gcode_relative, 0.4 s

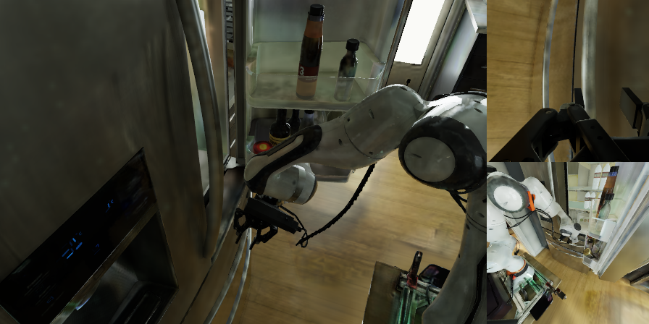R 530 -110 189, 23 45 -86, 93 15 33, 41. Camera 272 430 1066, 32 -66 -68, -90 -44 0

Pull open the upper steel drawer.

G91 G1 X0.9 Y1.5 Z-2.9 A0.0 B0.0 C0.0 S41.2
